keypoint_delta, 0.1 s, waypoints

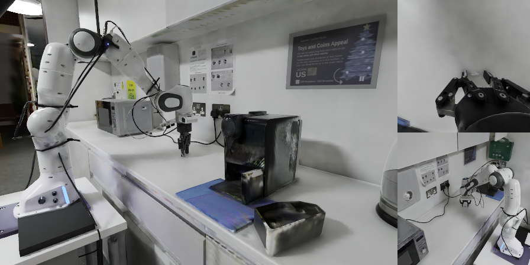R -72 317 1088, 1 100 1, 26 -1 96, 53. Camera 327, 0 19 98, 100 0 0

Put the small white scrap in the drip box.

R497503499499499501496501493
